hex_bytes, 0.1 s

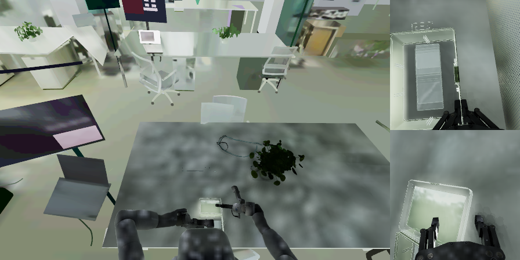R 209 1321 550, -59 72 37, 80 57 18, 59. L 89 1317 377, 55 84 0, -1 0 -100, 2. Camera 1358, 2 71 70, 100 -2 0

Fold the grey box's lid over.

7FE7C78258008008002D1800800800800800800FFF
